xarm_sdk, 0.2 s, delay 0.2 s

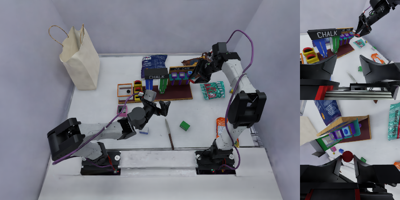R 388 -204 202, 34 44 -83, -27 -80 -53, 40. L 244 -17 229, 83 -56 0, -54 -80 26, 80. Camera -171 40 954, 49 0 -87, -1 -100 0
right.set_servo_cartesian([388.0, -204.2, 202.4, -147.5, -9.0, -24.3])
right.set_gripper_position(419)
left.set_servo_cartesian([244.4, -16.8, 228.7, 90.2, -74.9, 55.6])
left.set_gripper_position(845)

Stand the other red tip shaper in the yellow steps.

right.set_servo_cartesian([348.9, -142.1, 237.7, -132.9, -4.9, -13.5])
right.set_gripper_position(280)
left.set_servo_cartesian([244.2, -15.5, 230.6, 88.9, -74.9, 57.0])
left.set_gripper_position(848)
